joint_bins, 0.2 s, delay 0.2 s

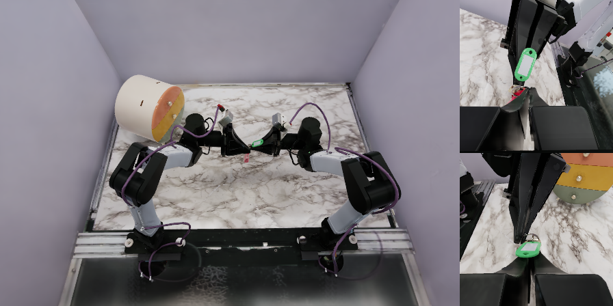R joints 17 93 39 52 -70 -1, 294 -49 188, 6 100 -1, 100 -6 -2, 2. L joints -29 102 49 53 66 -24, 281 -20 195, -6 -100 0, -91 5 41, 4. Camera -173 44 954, 50 -1 -87, -2 -100 0

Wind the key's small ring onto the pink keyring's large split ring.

128 128 128 128 128 128 0 128 128 128 128 128 128 0
